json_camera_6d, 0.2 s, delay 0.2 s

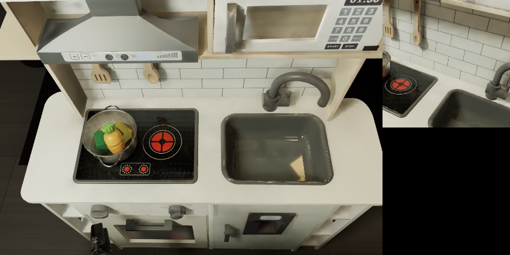R -204 234 791, -25 -83 49, 5 50 87, 34. Camera 727, -5 -50 -86
{"arm": {"position": [-0.204, 0.234, 0.791], "rotation": [0.967, -0.242, 0.083, 0.050, 0.496, 0.867], "gripper": 0.034}}

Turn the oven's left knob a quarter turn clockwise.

{"arm": {"position": [-0.202, 0.240, 0.740], "rotation": [0.969, -0.234, 0.078, 0.053, 0.503, 0.863], "gripper": 0.034}}
